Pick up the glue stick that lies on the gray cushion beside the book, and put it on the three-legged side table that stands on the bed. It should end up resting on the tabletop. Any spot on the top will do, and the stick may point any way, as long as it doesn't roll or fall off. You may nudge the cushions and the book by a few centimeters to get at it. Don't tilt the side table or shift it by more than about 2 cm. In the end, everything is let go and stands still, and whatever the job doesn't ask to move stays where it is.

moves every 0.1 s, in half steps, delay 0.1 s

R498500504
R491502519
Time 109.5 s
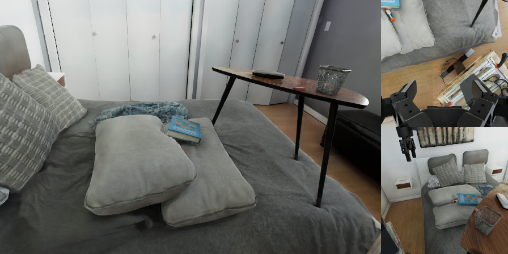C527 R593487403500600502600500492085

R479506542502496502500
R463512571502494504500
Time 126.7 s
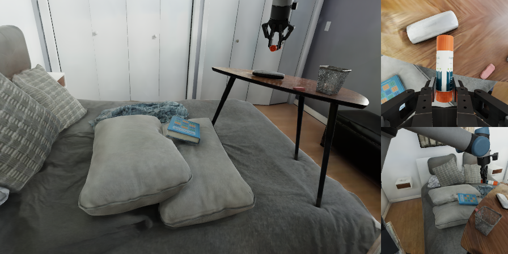C527 R598536517512598517582500442025

R667690507500552498490
R620638498500536498490
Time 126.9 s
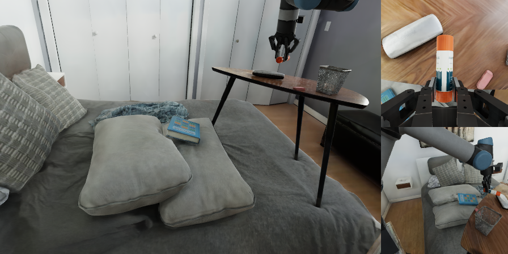C527 R609547519514598516574500433025

R580594495500524500490
R546558493500514500490
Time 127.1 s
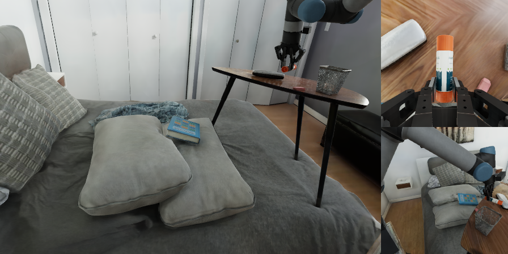C527 R616555519516598515569500427025

R524534494498508500490
R512522495
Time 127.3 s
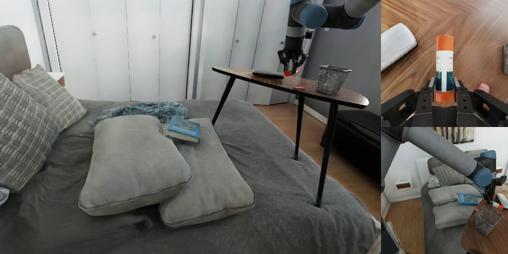C527 R618557518516598515567501426025

R506516496
R504514496
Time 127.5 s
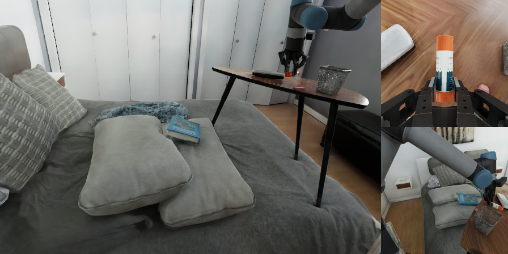C527 R619558518516598515566500425025

R500508496
R500504498
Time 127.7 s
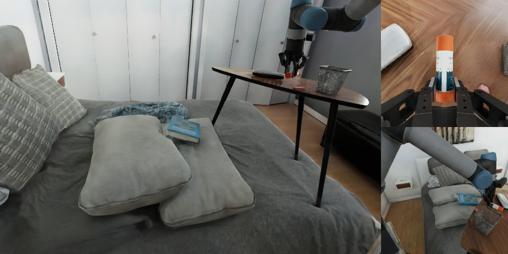C527 R619559518516598514566500425025

hold
hold
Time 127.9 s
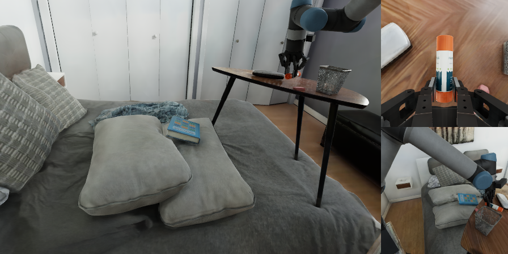C527 R619560518516598514566500425025

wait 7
R498504502
R498510502
R498514502
R500520500
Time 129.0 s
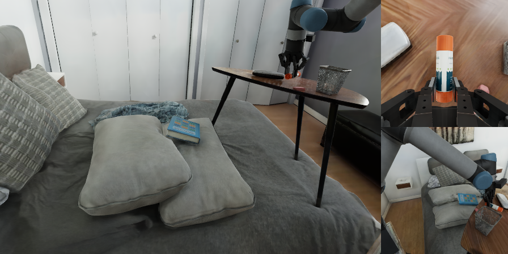C527 R619560518516598514566500425025

R500522500
R500524500498500502490
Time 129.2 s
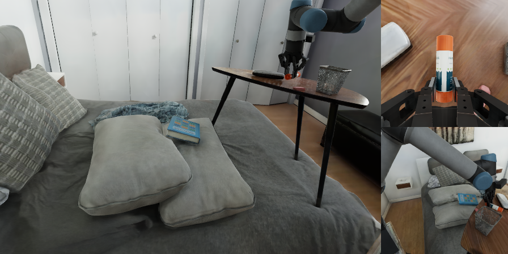C527 R619560518516598514566500425025

R500524498
R500524498
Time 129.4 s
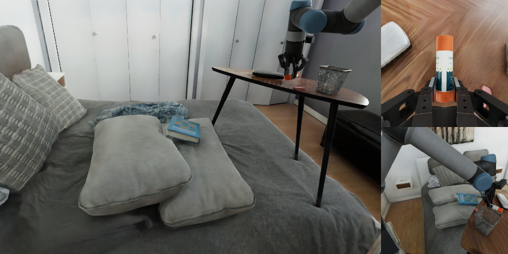C527 R619562518516598514566500425025

R500520498
R502518500
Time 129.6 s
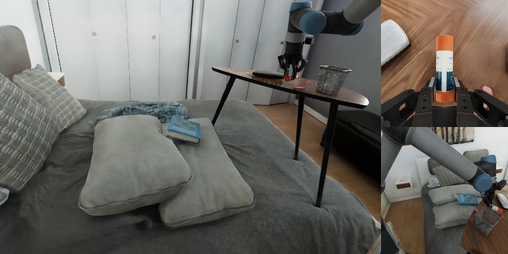C527 R619563518516598514566500425025

R502516500
R502516500
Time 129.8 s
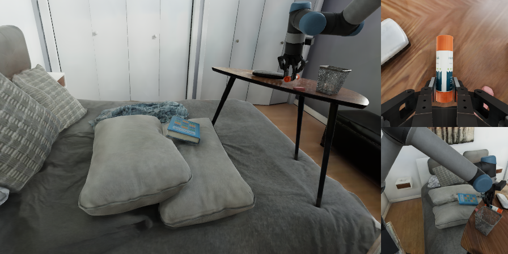C527 R619563518515598513566500425025

R502516500
R502516500
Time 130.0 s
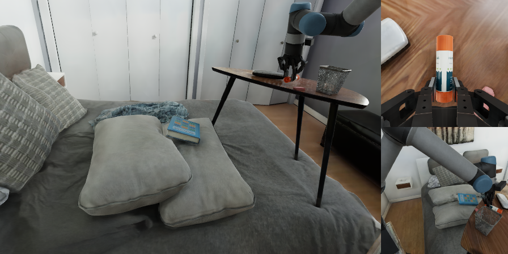C527 R619564518515598514566500425025

R502516498
R502514498
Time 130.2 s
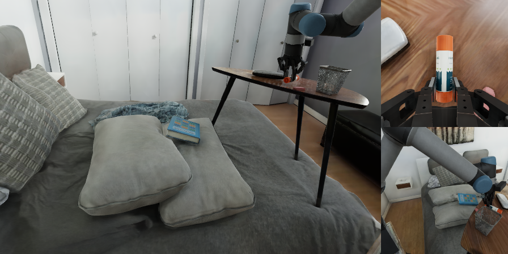C527 R619564518515598514566500425025

R502514498
R502516498
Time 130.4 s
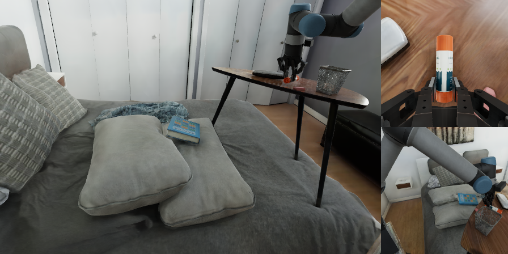C527 R619564518515598514566500425025

R502516498
R502516498
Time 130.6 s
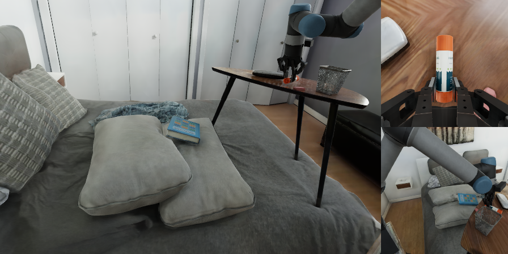C527 R619565518515598514566500425025

R502516498
R502516496
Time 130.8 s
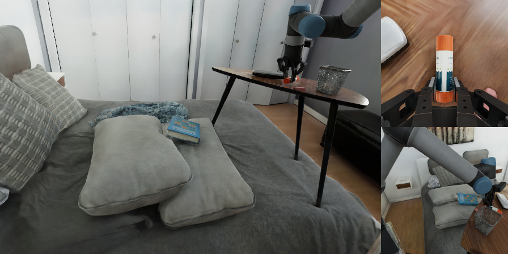C527 R619565518515598514566500425025

R502514496
R502512496
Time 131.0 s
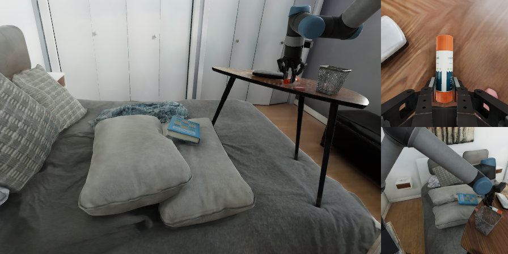C527 R619566518515598514566500425025

R502508498
R502506498
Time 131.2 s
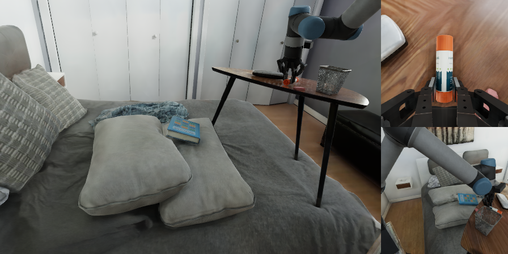C527 R619567518515598514566500425025

R502504498
R502504498
R502504498
R502504498
R500504498
R500504498
R500504498
R500504498
R500504498
R500504498
R500504498498500500530
